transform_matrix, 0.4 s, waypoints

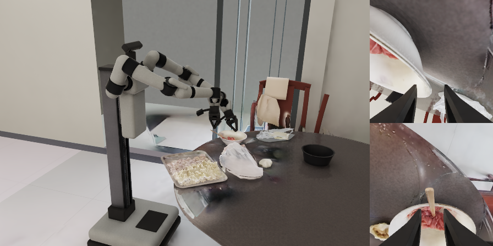R 444 169 113, 3 0 -100, -29 96 -1, 25. L 555 291 59, 51 -28 -81, -2 94 -34, 31. Camera 906 -1659 820, -32 88 -34, 94 34 0
right matrix: -0.956 -0.292 0.031 0.444 -0.292 0.956 0.000 0.169 -0.029 -0.009 -1.000 0.113; gripper: 0.025
left matrix: -0.858 -0.023 0.513 0.555 -0.195 0.939 -0.283 0.291 -0.475 -0.343 -0.810 0.059; gripper: 0.031

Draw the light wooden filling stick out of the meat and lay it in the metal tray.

right matrix: -0.957 -0.287 0.035 0.443 -0.287 0.958 -0.004 0.169 -0.033 -0.014 -0.999 0.113; gripper: 0.026
left matrix: -0.859 -0.022 0.511 0.555 -0.194 0.939 -0.284 0.290 -0.474 -0.343 -0.811 0.059; gripper: 0.007
